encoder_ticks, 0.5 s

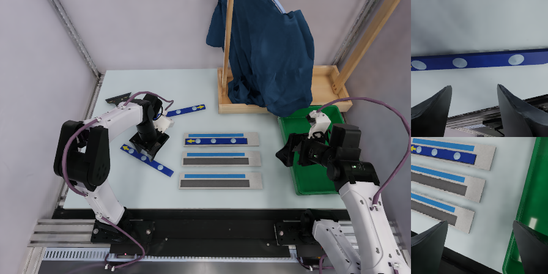R joints -5 45 38 -36 -27 -2, 226 -247 171, 69 40 -60, 28 -91 -29, 88. L joints -14 103 69 -56 -3 20, 276 254 59, 0 4 -100, -56 -83 -3, 57. Camera -126 11 858, 51 2 -86, 1 -100 -2
1990,2556,2479,1639,1739,2030,88,1884,3225,2828,1408,2017,2271,57

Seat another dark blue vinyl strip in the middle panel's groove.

1990,2556,2479,1639,1739,2030,88,1841,3135,2734,1414,2031,3057,58
